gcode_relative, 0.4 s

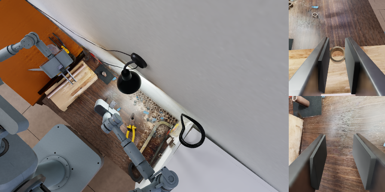R 452 -67 96, 36 44 -82, 5 -89 -45, 33. L 409 162 153, -12 -75 -65, -99 11 7, 18. Camera 395 -368 1382, 17 12 -98, 64 -77 2

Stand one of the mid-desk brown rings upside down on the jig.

T1 G91 G1 X2.9 Y-1.4 Z-6.9 A-4.7 B-6.6 C2.2 S33.3
T2 G91 G1 X-0.1 Y2.1 Z-18.1 A0.2 B0.3 C0.5 S12.6
